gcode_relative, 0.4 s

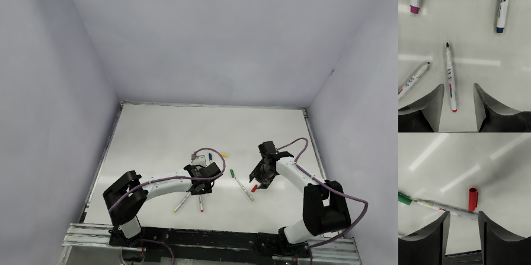R 251 -213 46, 13 3 -99, -61 -79 -10, 37. L 204 35 51, 39 -3 -92, 15 -98 10, 37. Camera -118 25 978, 57 4 -82, 5 -100 -1

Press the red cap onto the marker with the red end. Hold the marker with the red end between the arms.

T1 G91 G1 X-1.0 Y-0.1 Z-0.2 A-0.4 B0.4 C-0.1 S37.7
T2 G91 G1 X0.4 Y0.0 Z1.0 A-0.1 B-0.1 C-0.5 S36.5
